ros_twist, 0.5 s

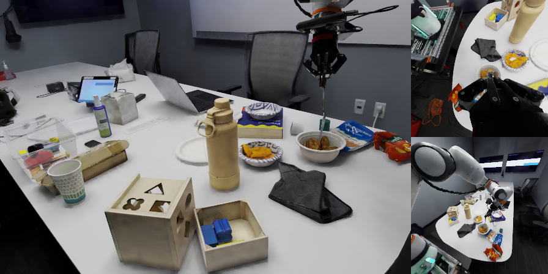R 468 -276 242, -28 53 -80, 96 20 -20, 4. Camera 99 554 491, 68 -60 -43, -69 -72 -9

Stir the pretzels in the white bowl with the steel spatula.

twist: {linear: {x: 0.031, y: 0.099, z: -0.010}, angular: {x: 0.00, y: 0.01, z: 0.00}}
gripper: {position: 0.000}
